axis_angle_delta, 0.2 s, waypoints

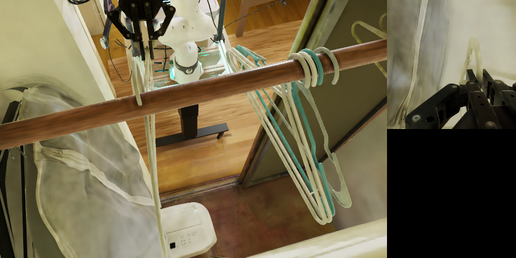R 522 -188 927, 74 -9 -66, 13 99 1, 9. Camera 917 -191 1394, -41 10 -91, 24 97 0

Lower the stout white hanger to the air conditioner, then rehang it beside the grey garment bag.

position: 1.4 0.9 -0.5; rotation: -0.18 0.34 0.92 2.7; gripper: 0.0
